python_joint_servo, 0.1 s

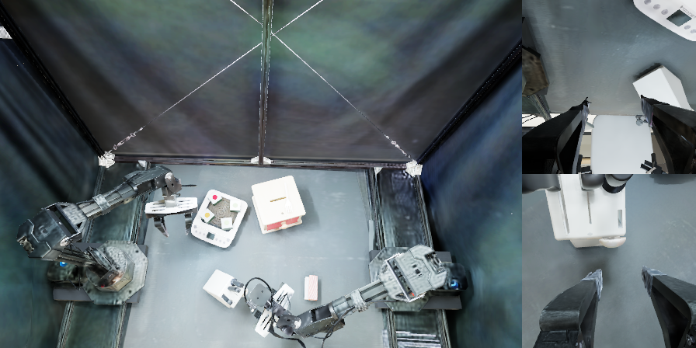R joints 24 17 17 -54 48 95, -81 3 97, 41 53 -74, 82 -57 4, 38. L joints 47 -8 32 -22 84 -49, 102 257 153, -47 -7 -88, 18 -98 -2, 49. Camera -222 15 1254, 44 -1 -90, 2 -100 2
right.servo_j([0.421, 0.294, 0.291, -0.936, 0.832, 1.651])
right.gripper.move(0.038)
left.servo_j([0.813, -0.138, 0.559, -0.385, 1.467, -0.856])
left.gripper.move(0.049)

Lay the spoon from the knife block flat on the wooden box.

right.servo_j([0.420, 0.289, 0.273, -0.930, 0.825, 1.639])
right.gripper.move(0.040)
left.gripper.move(0.050)
